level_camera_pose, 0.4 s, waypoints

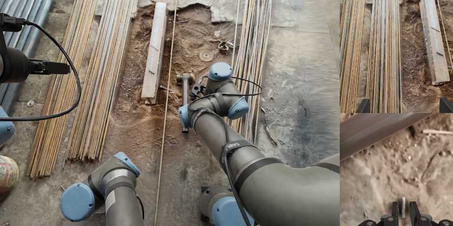R 166 837 249, 1 98 -18, 44 16 88, 18. L -337 428 266, 6 88 48, 100 -2 -10, 88. Camera 848, -2 96 29, 100 2 0
R542709312501598482544516588018 L416607317506588548600498490088

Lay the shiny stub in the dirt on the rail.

R542710312501598482544516588018
